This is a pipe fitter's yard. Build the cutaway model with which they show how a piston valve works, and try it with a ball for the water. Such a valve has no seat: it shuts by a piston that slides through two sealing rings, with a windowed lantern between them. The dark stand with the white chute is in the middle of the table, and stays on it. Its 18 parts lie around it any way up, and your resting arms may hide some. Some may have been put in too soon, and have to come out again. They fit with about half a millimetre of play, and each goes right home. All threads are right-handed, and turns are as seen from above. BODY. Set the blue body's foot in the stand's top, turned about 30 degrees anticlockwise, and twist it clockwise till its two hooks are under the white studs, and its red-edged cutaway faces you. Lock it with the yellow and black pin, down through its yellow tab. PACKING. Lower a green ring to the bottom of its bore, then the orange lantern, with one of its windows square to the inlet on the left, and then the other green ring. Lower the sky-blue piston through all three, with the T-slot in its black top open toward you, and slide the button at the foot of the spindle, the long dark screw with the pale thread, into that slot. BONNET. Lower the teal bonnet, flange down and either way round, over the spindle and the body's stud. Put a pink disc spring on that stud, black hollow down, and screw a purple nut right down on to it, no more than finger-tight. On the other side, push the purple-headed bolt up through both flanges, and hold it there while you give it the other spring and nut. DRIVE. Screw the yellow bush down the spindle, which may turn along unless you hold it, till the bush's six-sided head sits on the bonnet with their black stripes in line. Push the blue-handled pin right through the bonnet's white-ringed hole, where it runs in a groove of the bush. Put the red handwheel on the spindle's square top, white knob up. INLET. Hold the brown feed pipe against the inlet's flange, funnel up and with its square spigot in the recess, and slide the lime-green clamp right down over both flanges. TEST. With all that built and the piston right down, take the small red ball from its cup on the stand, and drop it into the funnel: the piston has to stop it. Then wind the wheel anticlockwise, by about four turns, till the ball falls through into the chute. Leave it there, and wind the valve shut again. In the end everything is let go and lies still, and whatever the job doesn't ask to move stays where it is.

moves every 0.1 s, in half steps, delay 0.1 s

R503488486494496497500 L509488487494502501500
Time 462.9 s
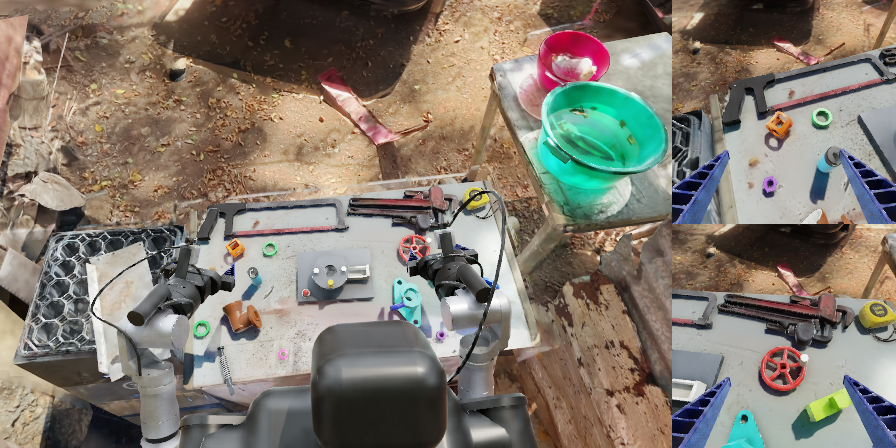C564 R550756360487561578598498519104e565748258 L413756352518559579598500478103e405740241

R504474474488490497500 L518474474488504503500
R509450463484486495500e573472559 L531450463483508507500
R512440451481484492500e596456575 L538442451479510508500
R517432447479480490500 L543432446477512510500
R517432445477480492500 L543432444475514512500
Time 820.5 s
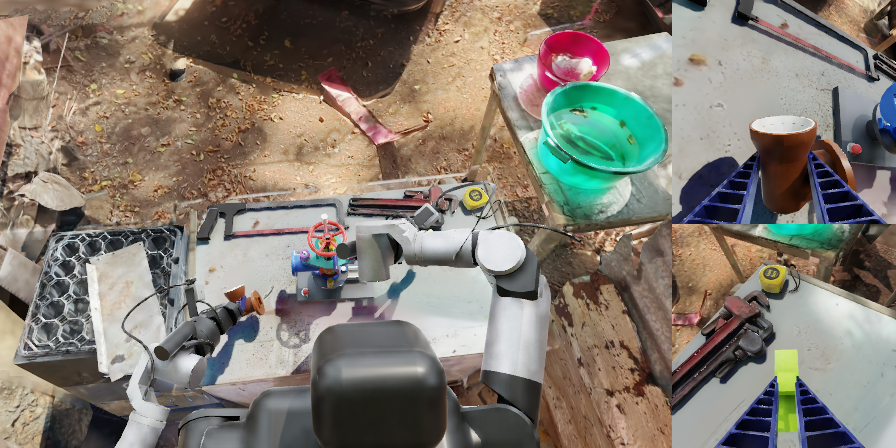C564 R544756368555568548564502423016e562676317 L426779334524562574588454510043e394725220

R463472515502494502490 L515490509516502503490
R452466516500492502490e464472501 L513486515521502508490
R438456523502492502490e456466500 L519486514523502508490
R464468519 L513488509516502503490
R463472515502494502490 L513490509514502503490
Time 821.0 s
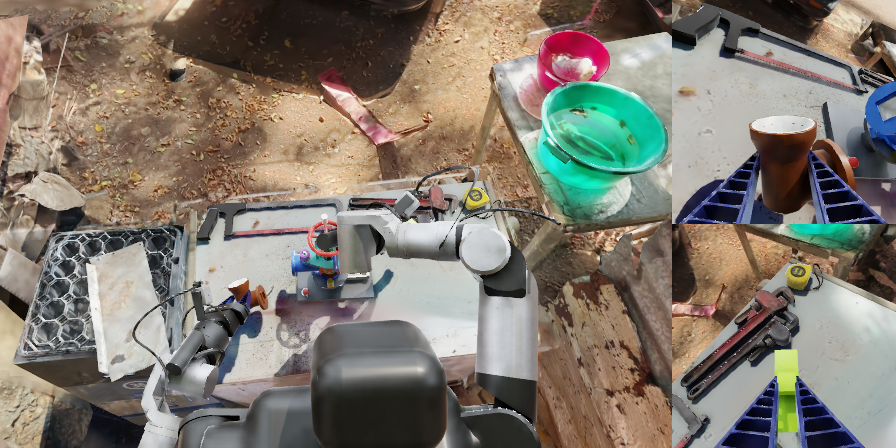C564 R533749372551569551568503427016e554671317 L429776337523551583590457501043e400730216

R450466518500492502490 L513486515519502508490
R436456522502490504490 L517486516523502508490
R463470515502494502490 L511492509516502505490
R463472515502496502490 L511494509514502505490
R450468518500494502490e462480493 L513488515519502508490
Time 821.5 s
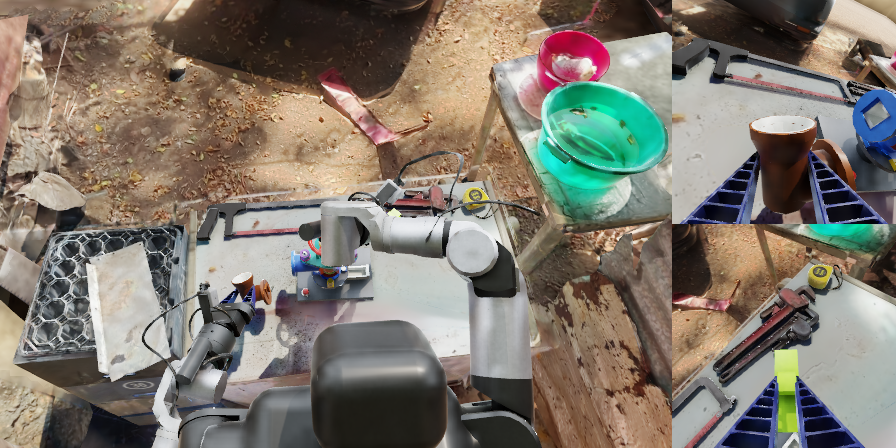C564 R522742375547570554573504432016e547668316 L431773341521538590593465493043e405732214

R438456521502490504490e457478490 L517488516524502506490
R464468517504494502490 L511492511516500503490
R463472515502496502490 L511492511514500505490
R450466518500494502490 L515484515521502508490
R438456521502492504490 L517484518523504508490
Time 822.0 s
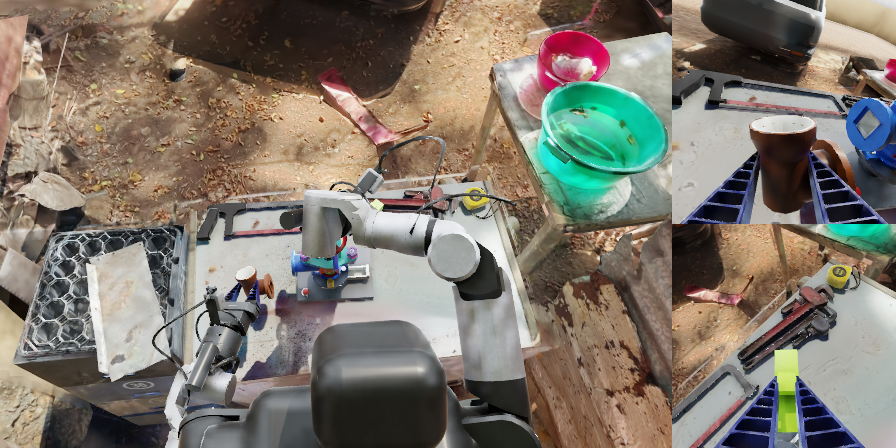C564 R509734379541571557578505437016e538666314 L434770344520523595595473486043e409735214

R463472515502494502490 L511492511514502505490
R461472513502494502490 L511490513516502505490
R449466514502492502490 L515484515522502506490
R436458514502490504490 L517486518523502508490
R463472509502494502490 L511492511516502505490
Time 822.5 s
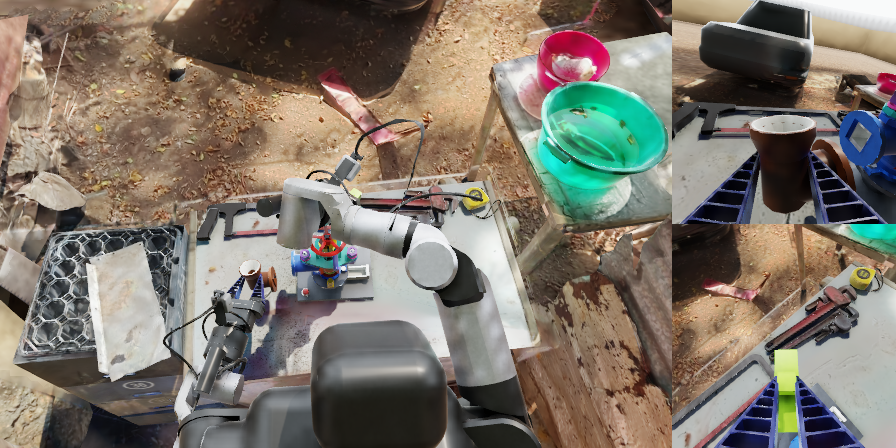C564 R495726382535572560582507444016e529665311 L437767348521508598596482481043e411738217

R462472503502492504490 L511490511516502505490
R448468499502488502490e475504490 L515486515521502508490
R434460496502484504490e465504485 L519484518523502508490
R460480495500492504490 L511492511514502505490
R463480489502488502490 L511490511516502505490
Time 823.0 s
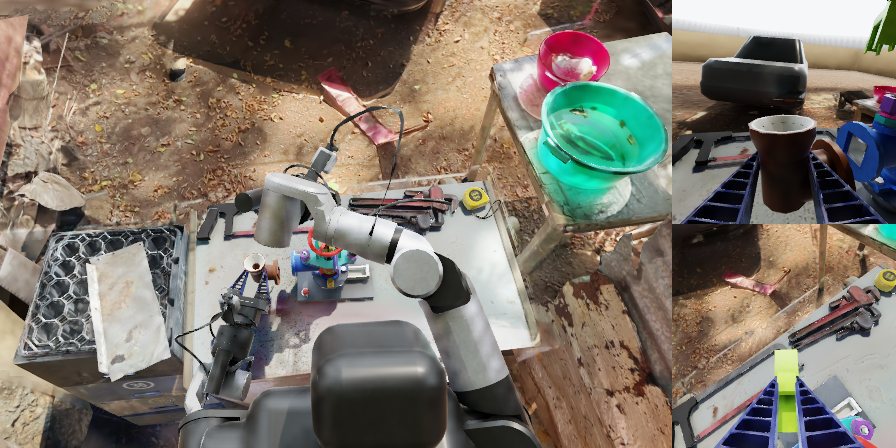C564 R483720382527572564587510452016e522664309 L439764351522494597597491478043e414741221

R448478475502480500490 L515484515521502508490
R437474468502476500490 L519484518523502508490
R462484481502486500490 L511490511514502503490
R468502473502484498490 L521496508508502501490
R461514460504476496490e515512511 L534494507508502503490
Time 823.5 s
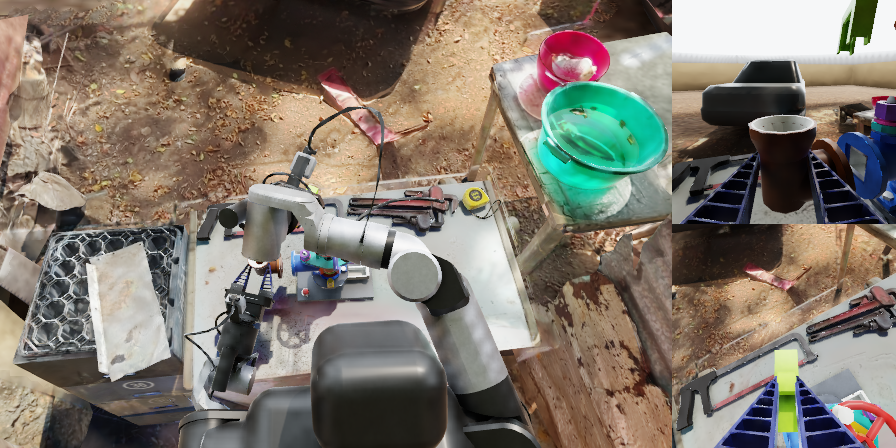C564 R472717376517571568594510466016e521662308 L442762354524482595597499476043e416744226

R459516458505474494490e513516511 L536494507508502503490
R470528455503476494490 L520494504
R476536454505476492490 L508496501
R480542454505476492490 L504496500
R482542458505478492490 L504496500
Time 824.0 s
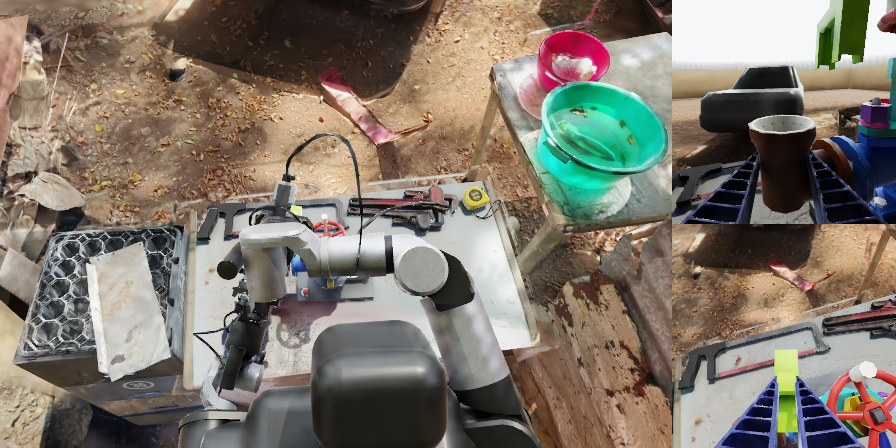C564 R463724364504567574599506489016e524665310 L446761354525479595597501475043e418745228

R485538463505480492490 L504496500
R485534467505482492490 L502496500
R488526473503486494490
R493518483502490496490e502518504
R497516494e502518504
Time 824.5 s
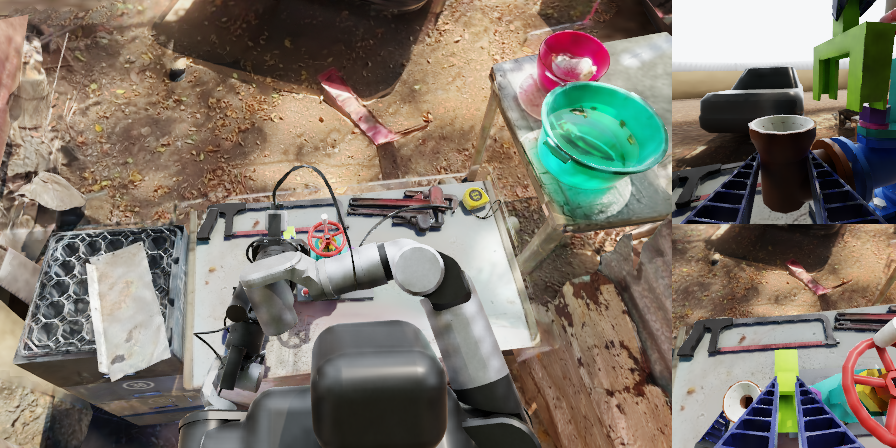C564 R460732356497565576600500503016e524668310 L447761354525479595597501475043e418745228

R499518494
R498516498
R500514498500498500490
R500512500
R500510500
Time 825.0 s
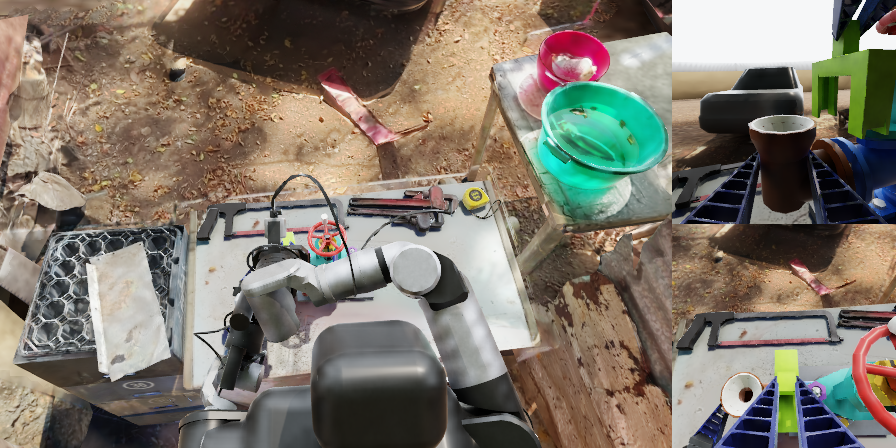C564 R460736355496565576600500505016e523671311 L447761354525479594597501475043e418745228

R500510500
R500510500502498500490
R500506502
hold
hold
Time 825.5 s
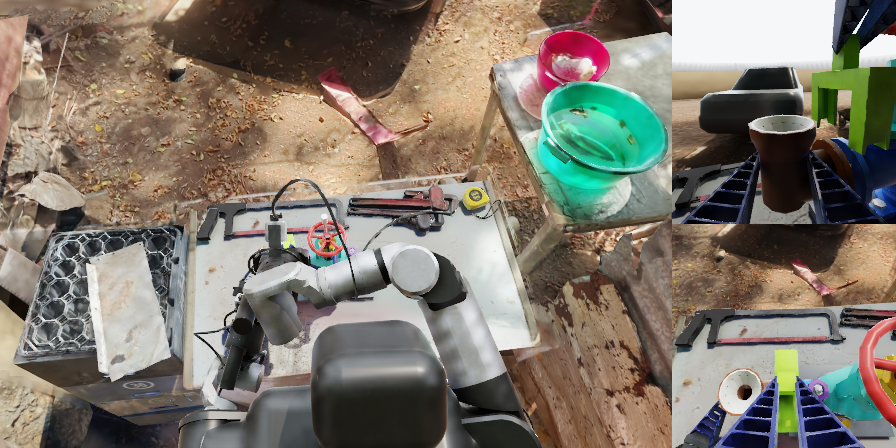C564 R459738354496565576600500506016e523672311 L447761354525479594597501475043e418745228

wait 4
L504500500
L506500499
L506502499
L504502498
L508504501
L512504501
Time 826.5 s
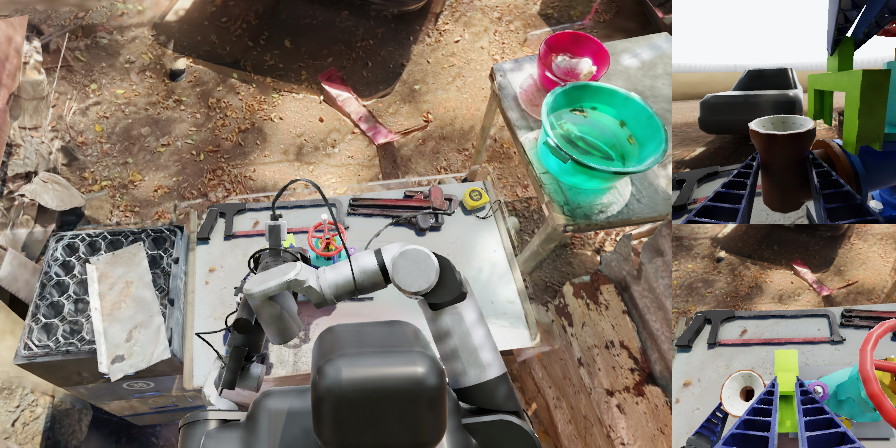C564 R459738355496565576600500506016e523672311 L448760354525478594597501475043e419745228

L510504501
L500500500
L500500500500500500490
hold
hold
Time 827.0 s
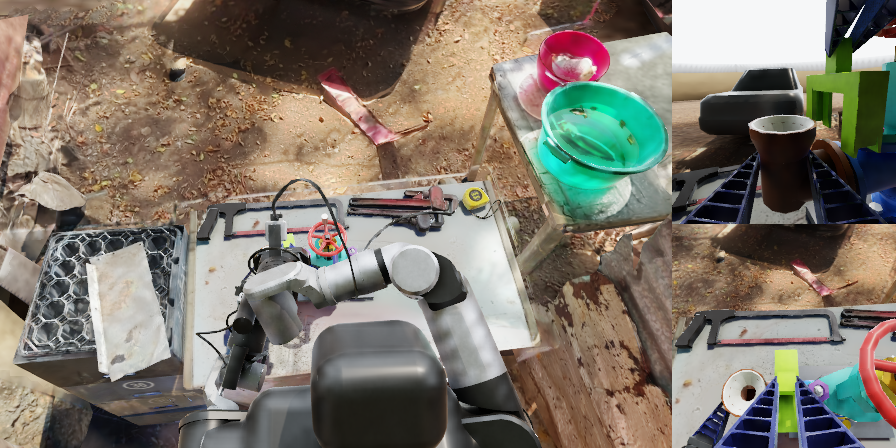C564 R459738355496565576600500506016e524672311 L448760354525478594597501475043e419745228

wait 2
L500506500498500500490
L496510498496500502490
L498510498
L502506498
L506504501
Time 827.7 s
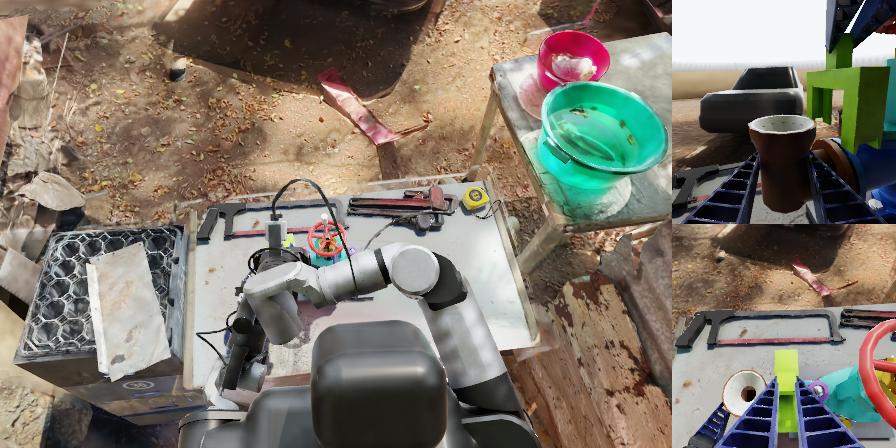C564 R459738355496565576600500506016e524672311 L448761354525479595597502475043e419745228

L510502501
L508502501
L504502498
L504504498
L504504498
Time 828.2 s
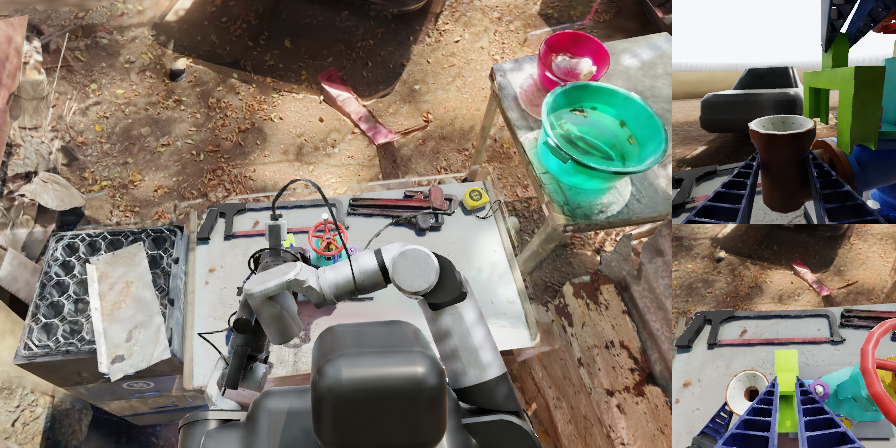C564 R459738355496565576600500506016e523672311 L449761354524479595597502475043e420746228

L504502500
L504502500
L504504498
L504504498
L504504500
R500506498 L504504500
R502512498498502500490 L504504498
R502516498 L504504498
R500516498498502502490 L504504500
R498514498 L504504500
R498510498 L504504498
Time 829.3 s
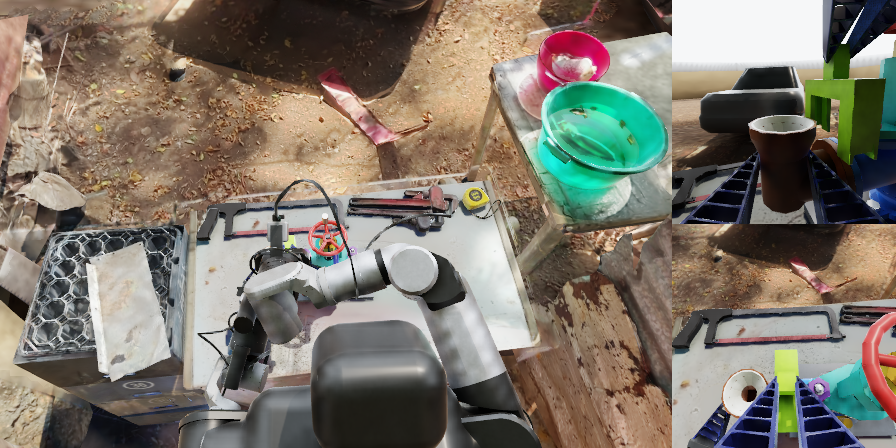C564 R460741355496565576600501504016e523674311 L449761354524479595597502475043e420746228

R498512498 L504504498
R498518498 L504504500
R498522496 L504504500
R498522496 L504504498
R498520496 L504504498
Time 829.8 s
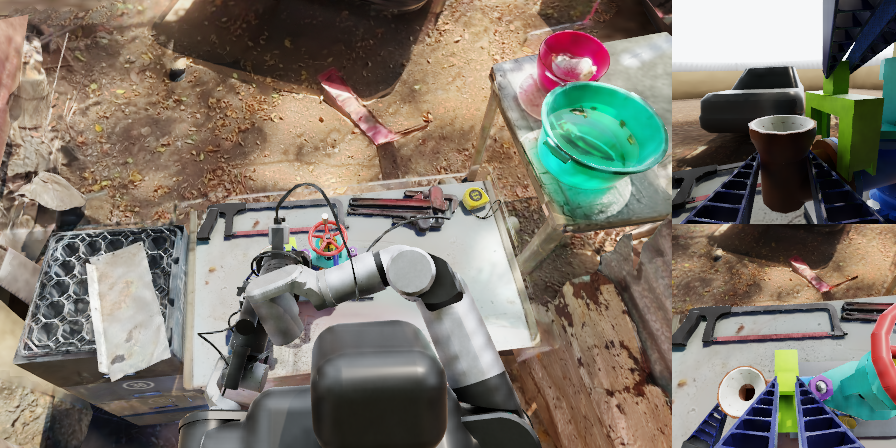C564 R460745355496565576600501504016e523676311 L449761354524479595597502475043e420746228

R498520498 L504504500
R498520498 L504504500
R500522498 L504502498
R500526498 L504502498
R502530496 L506502499
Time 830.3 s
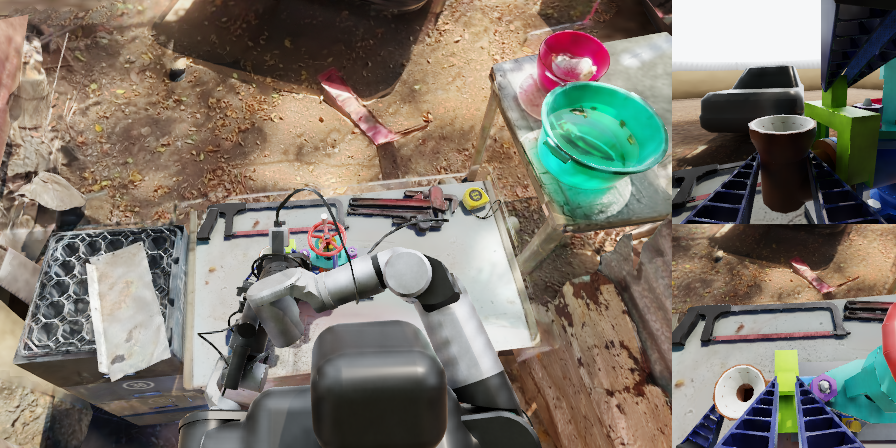C564 R459747356496564577600501504016e522677311 L449761354524479595597501476043e420746228

R500500500500500500490 L506502499
R500500500 L506500499
L506502499
L504502498
L504502498
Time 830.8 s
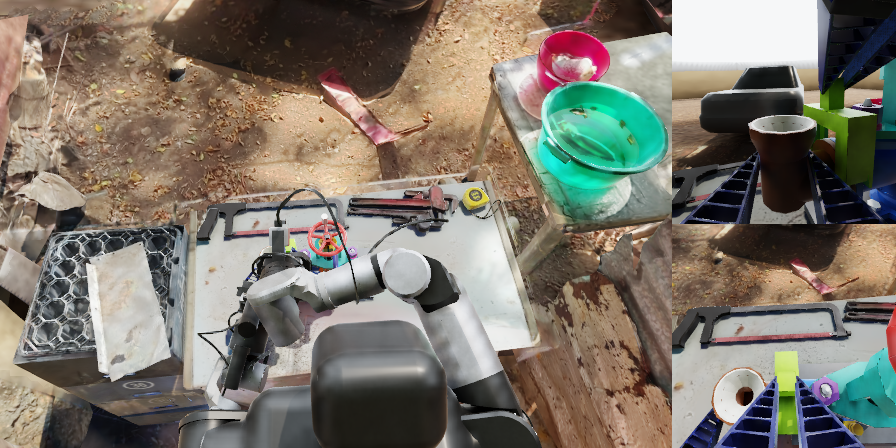C564 R459747356496564577600502504016e522678311 L449761354524479595597502475043e420746228

L504502498
R501500492504500500490 L504502498
R501496488508500503490 L504502498
R501500490 L504502498
R499504494 L504504500
R498508498 L504504500
R498514498 L504504498
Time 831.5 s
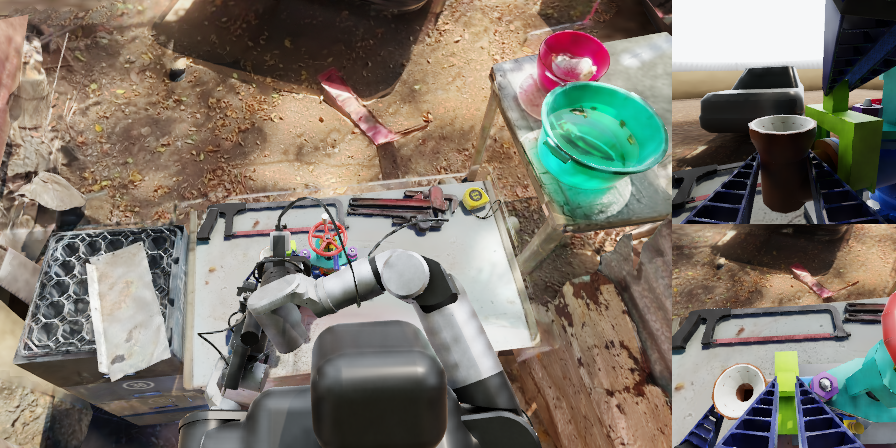C564 R460748355496561579600502504016e522678311 L449761354524479595597502475043e420746228

R500518498 L504504498
R500520498 L504504498
R498518500 L504504498
R498516498 L504504498
R500516498 L504502498
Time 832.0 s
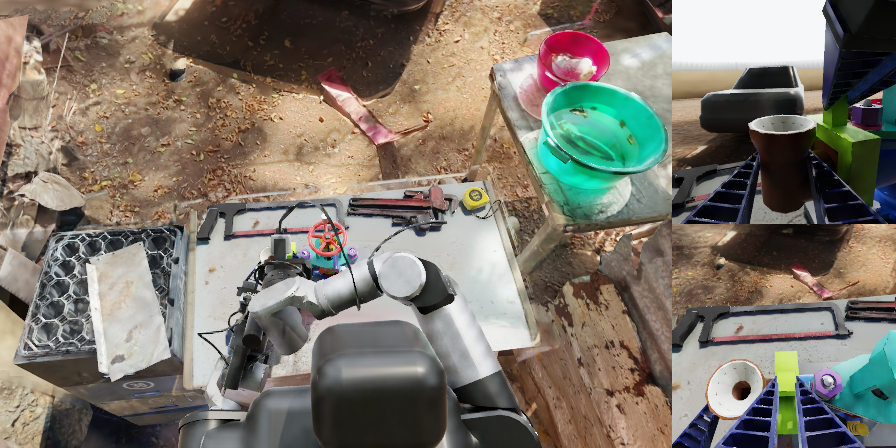C564 R460751355496561579600502504016e521680310 L449761354524479595597501475043e420746228

R500518498 L504502498
R500520496 L504502498
R500520496 L504502498
R500518496 L504502498
R500512496 L504502498
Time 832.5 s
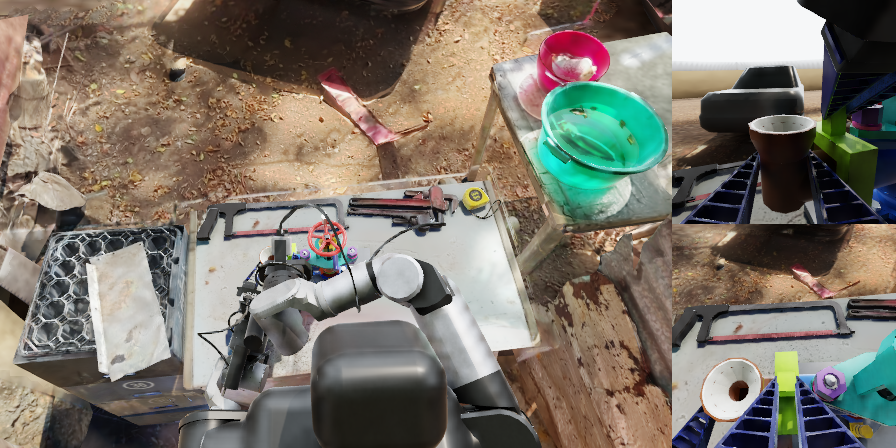C564 R460754355495561579600502504016e521681310 L449761354524479595597501475043e420746228

R500506496 L504502498
R500506496 L504502498
R500506496 L504502498
R500506496 L504502498
R500506496 L504502498
R500506496 L504502498
R500506496 L504502498
R500506496498500500514 L504502498500500500514
R500506496498500500505 L504502498500500500507
R500506496
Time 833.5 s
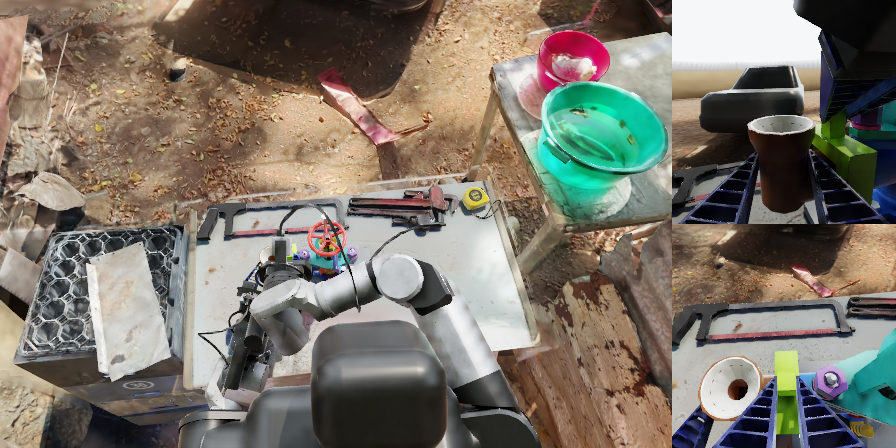C564 R460755355496561579600502504024e521682310 L449761354524479595597501475050e420746228

hold
hold
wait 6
R501478490 L496504496
R500456482 L493506489
R499440470 L490508475
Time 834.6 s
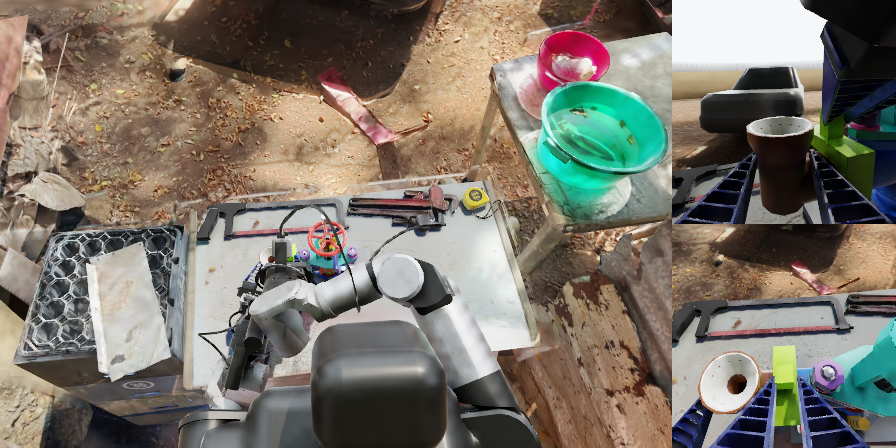C564 R460751352496562579600502504021e521680310 L449761354525479595597501475049e420745226

R500440460 L487510467
R500446458 L487510465
R505438470500488500500 L493518461490502503500
R510430483498478498500 L502528456481506506500
R509446491500482498500 L501522466486504505500
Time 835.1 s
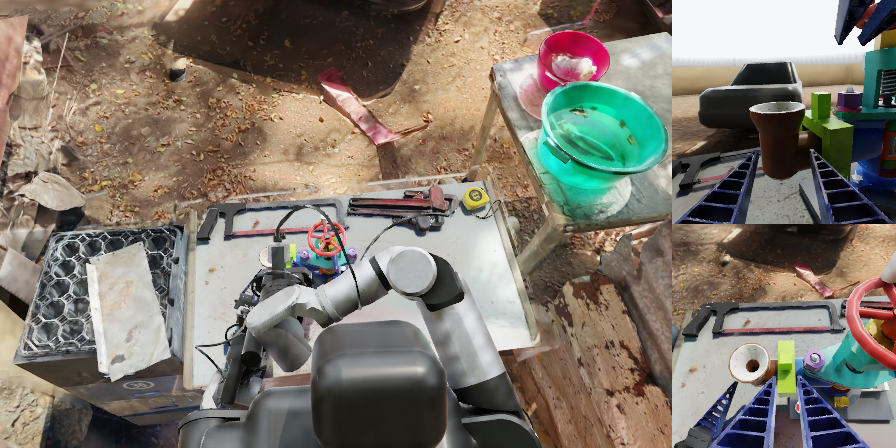C564 R461736344491562578599501511021e526671311 L448765344527486595596502473049e417742220

R508448499498476500500 L510524477481504506500
R512438505496468498500 L520532482473508510500
R509450509500480500500 L511520487481506506500
R508454503500478500500 L511520487481506506500
R513442507498468498500 L518532481473508510500
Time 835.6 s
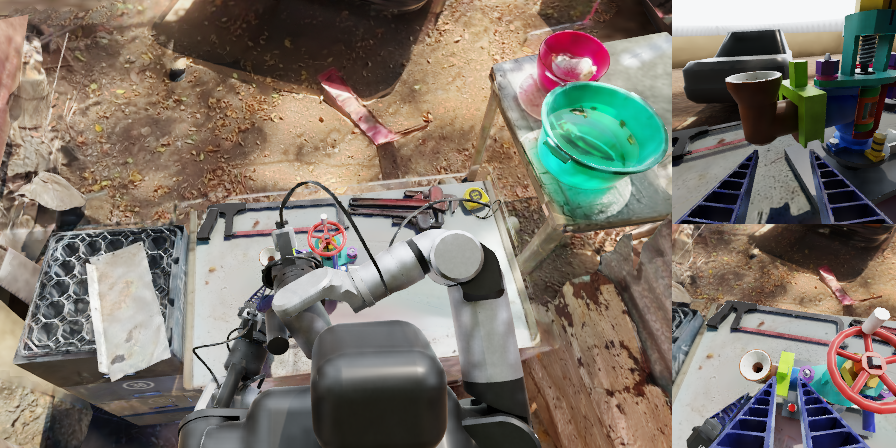C564 R464724344475564573595500532021e541663314 L452772340533504594594503467049e413738215

R511452509500480500500e556494507 L513520485481504506500
R511458507498480500500e556504505 L513518485481504506500
R519452510496468498500 L518532481471508509500
R534448525498466500500 L524534478469510511500
R542464526496466498500 L526532480469510511500
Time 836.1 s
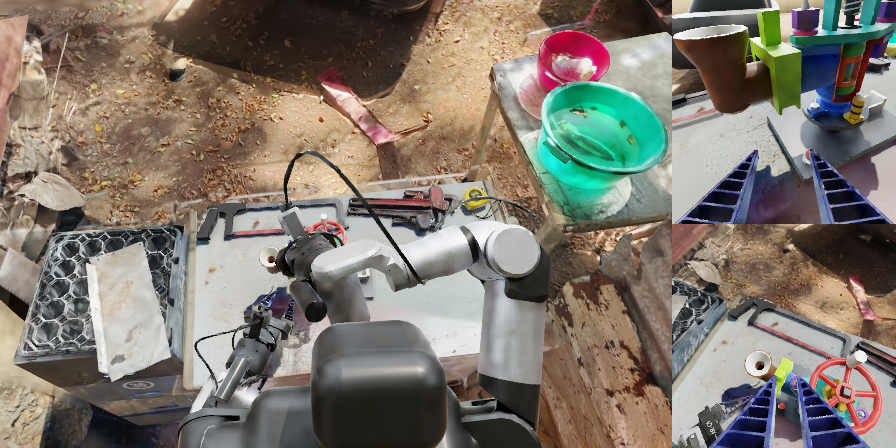C564 R468711348458566562582499557021e560661314 L458780335537529588592502460049e410736215

R554484531496466498500 L526532482469510511500
R559492537496466500500 L523528484471510511500
R563508540496468500500 L524528504481506506500
R557510539496470500500e566540480 L522524524492502503500
R536510525496482500500e535530491 L510520519
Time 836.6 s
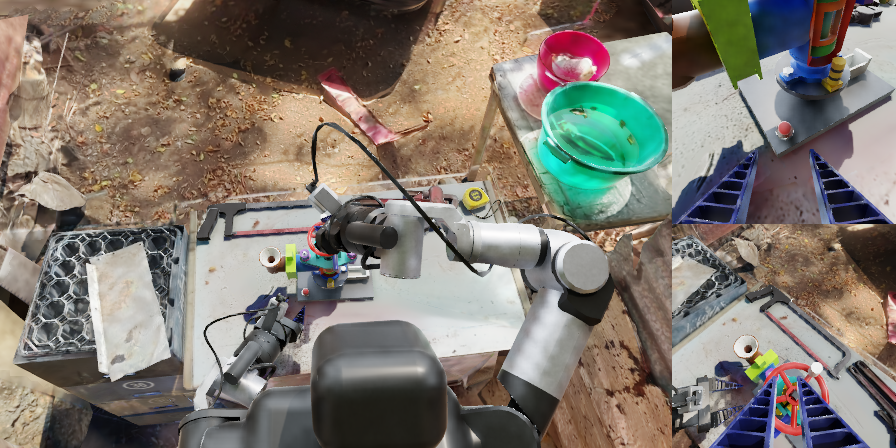C564 R482711356443570543559499581021e582664309 L465787334540549577589500454049e408738220

R526512520498488502500 L501510506
R525520516500482500500 L496506500
R530524521498484498500 L496504500
R521516516498488500500 L494504499
R509512513 L494504499
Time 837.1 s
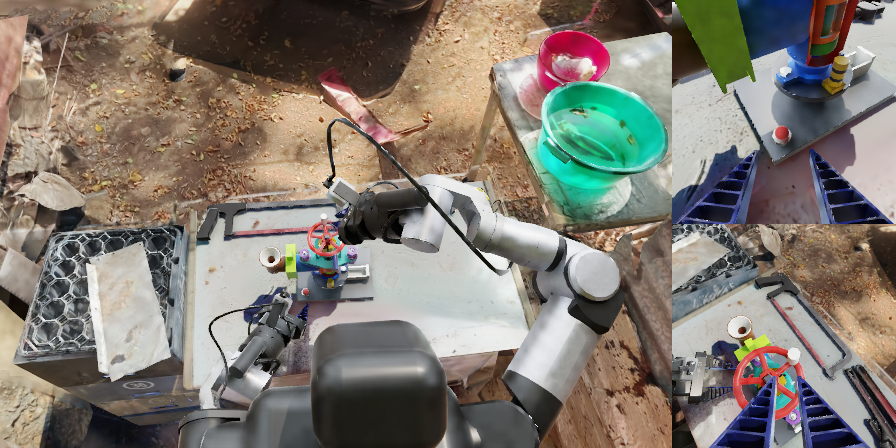C564 R488716359437570533547500588021e587670307 L465788335540550577589500454049e410740222

R499512510498498500500 L496504500
R493512507 L496502500
R495512506
R497510506500498500500
R497510506
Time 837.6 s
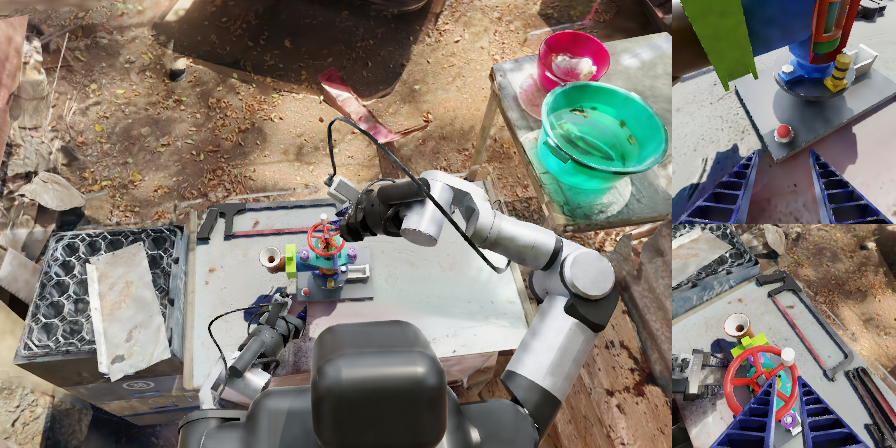C564 R487719361437571532545500589021e586672308 L465788335539550577589500454049e410739222

R497510506
R495508506
R498504504
hold
hold
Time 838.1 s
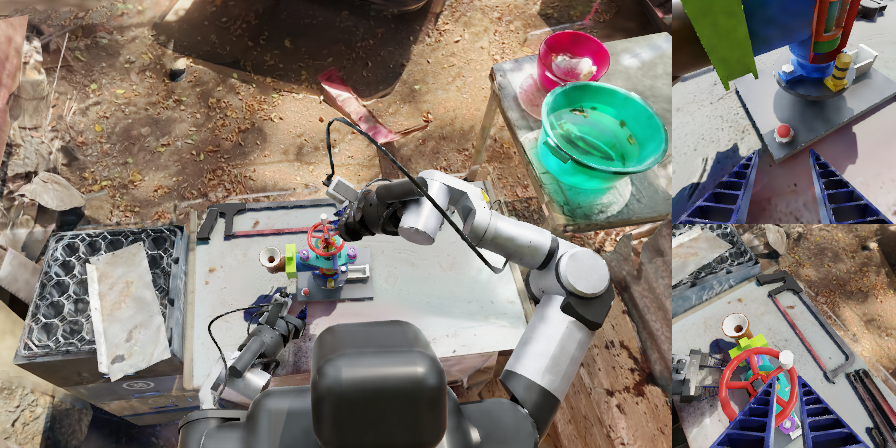C564 R487720362437571532545501589021e586673309 L465788335539550577589500454049e410740223

hold
L507508513500500500480
L512514523500500500480
L514514525500502500489
L509508515
L509506513
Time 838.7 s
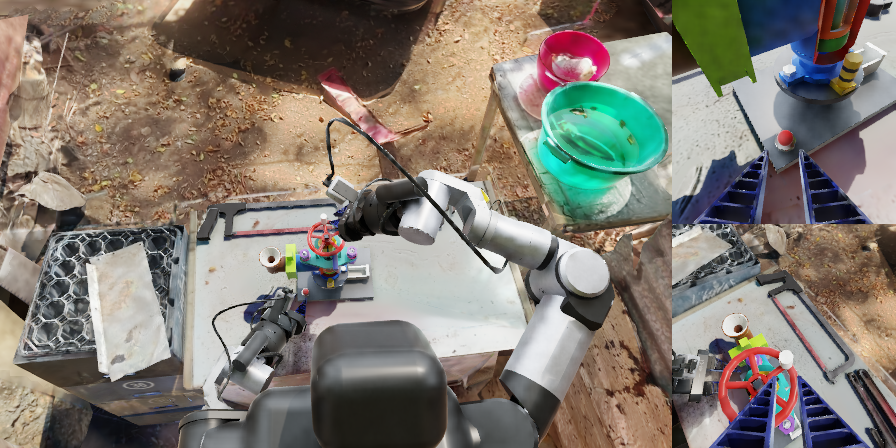C564 R487720362437571532545501589021e586673309 L466791339539551577589500454030e411741226

L511506513
L511506513
L509504511
L509504511
L509504513
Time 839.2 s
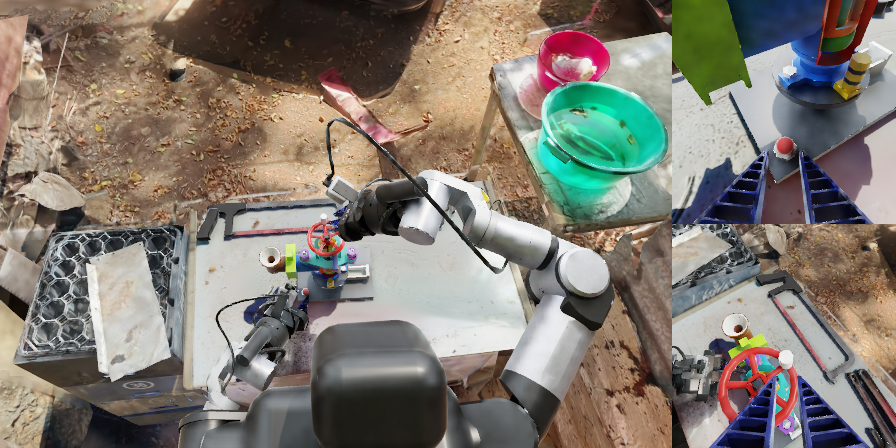C564 R487720362437571532545500589021e586673309 L467793341539551577589500454030e412743229

L509504513
L507502509
L506500503
L504498502
L504498502
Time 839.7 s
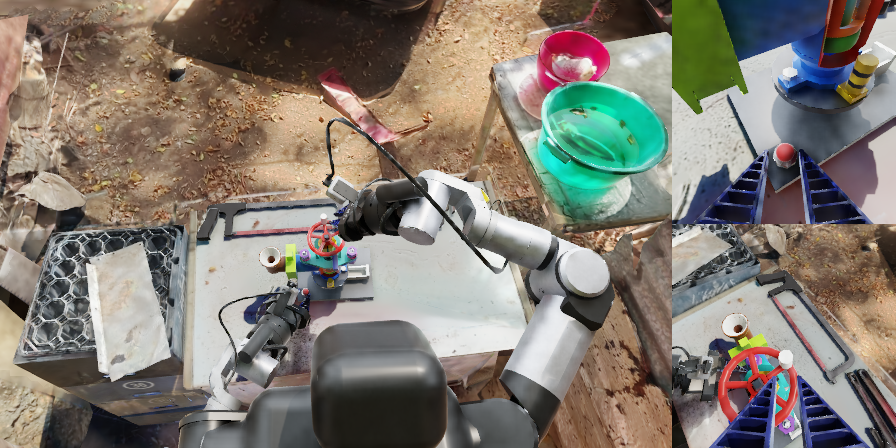C564 R487720362437571532545500589021e586673309 L468794342540551577589500454030e413743231

L504498502
L504498500
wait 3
L500500500500500500476
L500500500500500500476
L500500500500500500488
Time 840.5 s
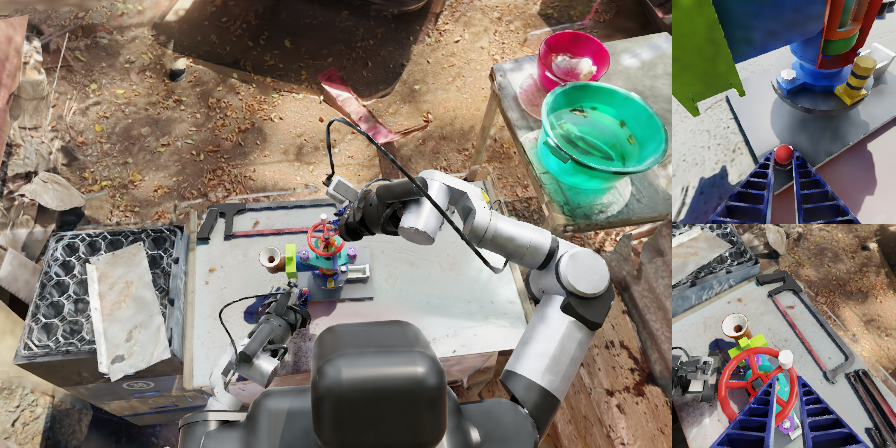C564 R487720362437571532545500589021e586673309 L469794342540550577589500454015e413743231

L500500500500500500492
L500500500500500500491
L500500500500500500492
hold
hold
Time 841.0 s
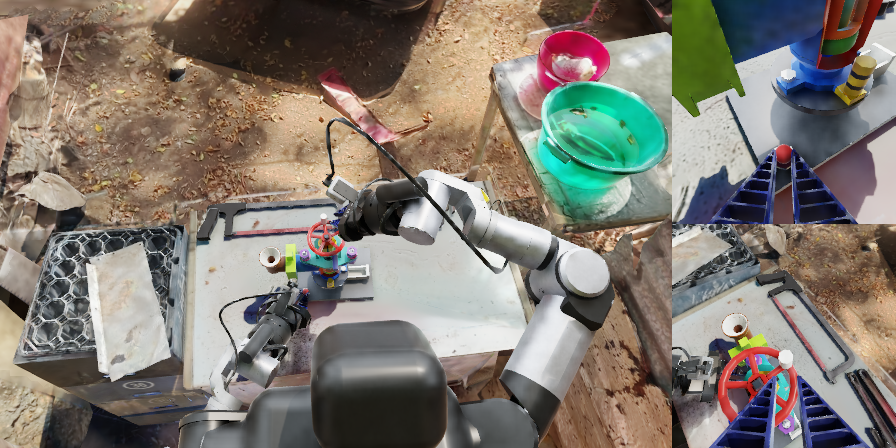C564 R487720362437571532545500589020e586673309 L469794342540550577589500454015e413743230

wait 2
L498478500
L496454498
L466444479
L437446460
L421446459
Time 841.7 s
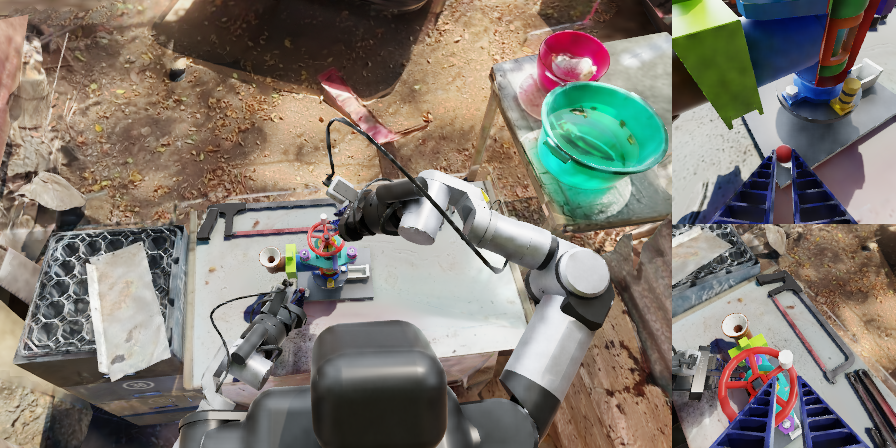C564 R487720362437571532545500589020e586673309 L462784338540551576589500454015e406738228

L423436467
L432424492
L441416513
L451406530502498500490
L456406538e455454536
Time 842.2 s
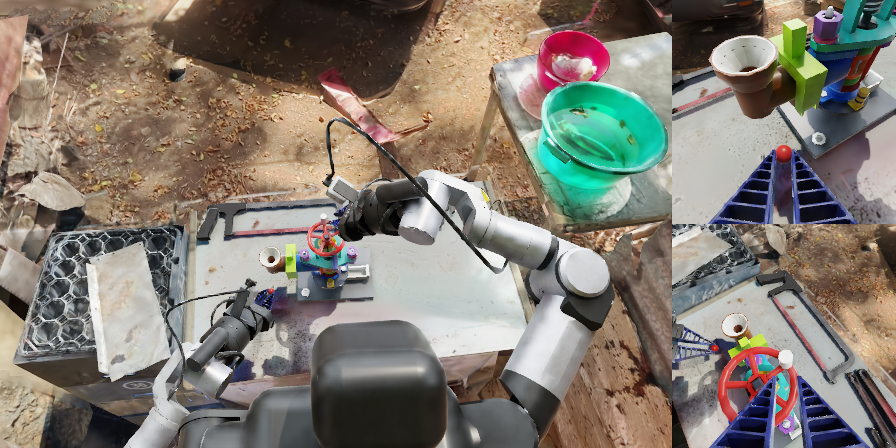C564 R487720362437571532545500589020e586673309 L446765337539551577589499455015e390723226

L466406547
L467408551
L500440548
L523476540
L532496529
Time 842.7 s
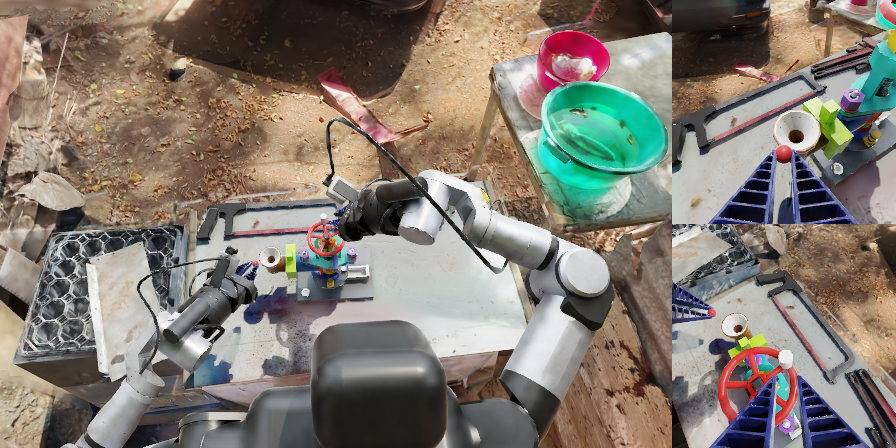C564 R487720362437571532545500589020e586673309 L443748348539550577589500455015e383717237

L524498524
L518498520
L513506513
L507512507
L506514505
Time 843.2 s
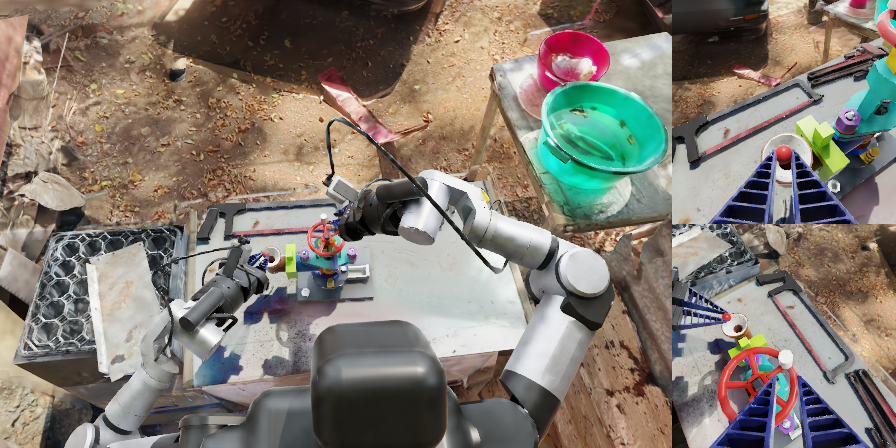C564 R487720362437571532545500589020e586673309 L448749352539550577589500455015e386721244

L506512505
L504512504
L504512504
L504510504
L504506502
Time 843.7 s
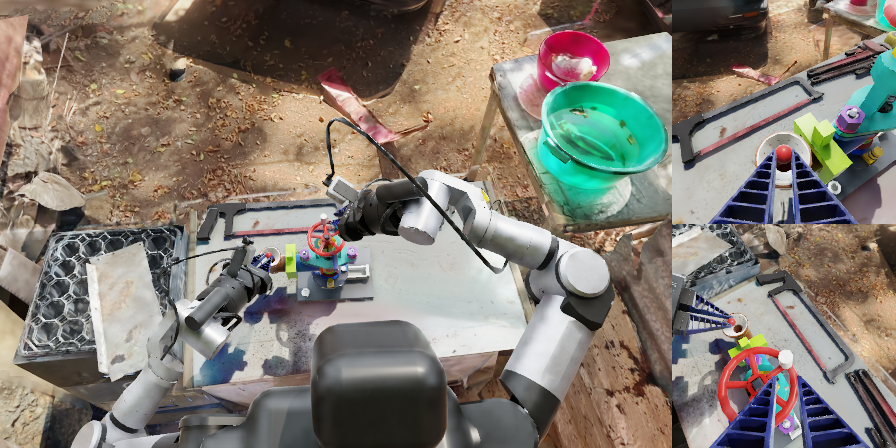C564 R487720362437571532545500589020e586673309 L449752353539550577589500455015e387723245

hold
hold
hold
hold
L498500502500500500514
L498500500500500500510
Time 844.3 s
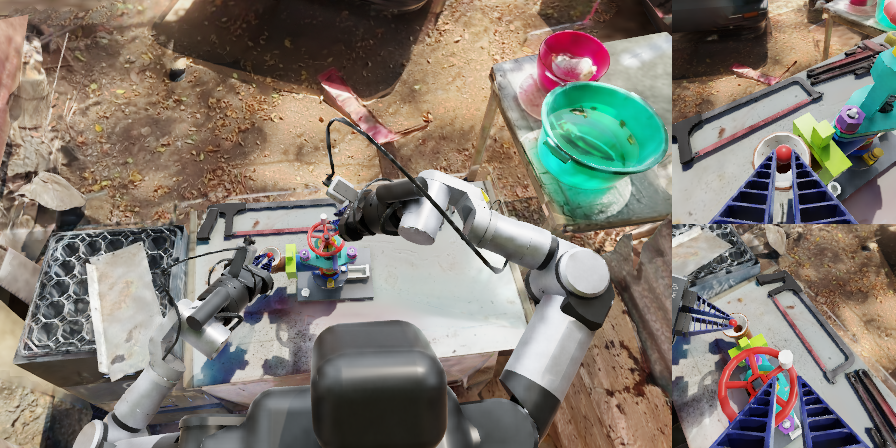C564 R487720362437571532545500589020e586673309 L449752353539550577589500455017e388724245

L500500500500500500506
hold
hold
hold
hold
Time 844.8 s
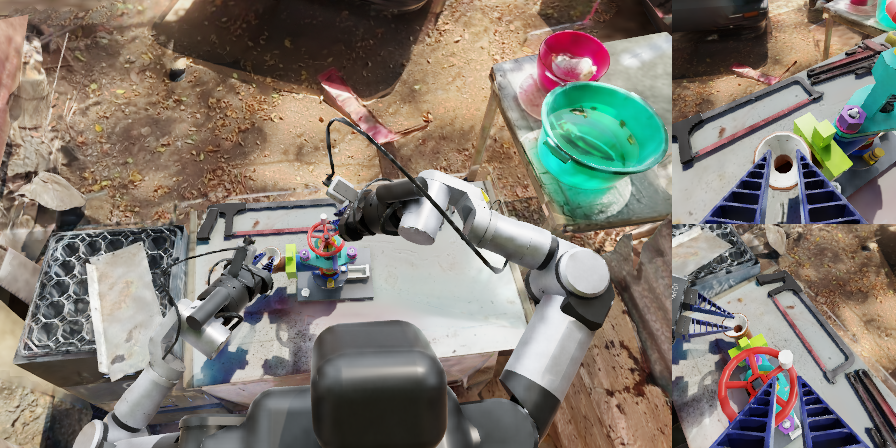C564 R487720362437571532545500589020e586673309 L449752353539550577589500455025e388724245

hold
hold
hold
hold
hold
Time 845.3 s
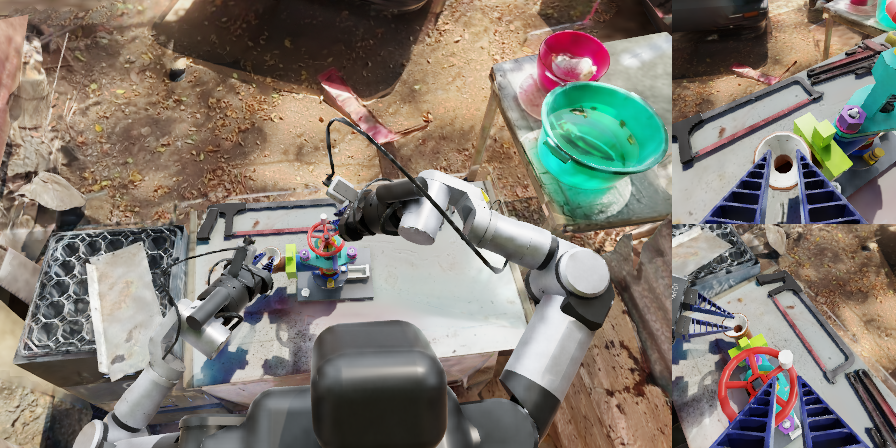C564 R487720362437571532545500589020e585673309 L449752353539550577589500455025e387723245

hold
R489510507500498500510 L498480496
R477520514500498500510 L495460492
R475524512500500500506 L488456479
R481520508 L485466469
